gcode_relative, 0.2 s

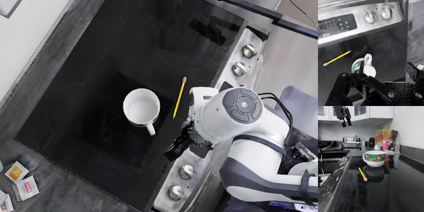R 432 117 246, 22 16 -96, 22 95 21, 88. Camera 411 268 1152, 12 -22 -97, -88 -48 0

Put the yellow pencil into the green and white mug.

G91 G1 X8.2 Y-22.0 Z-9.1 A-0.2 B1.5 C-5.4 S88.0
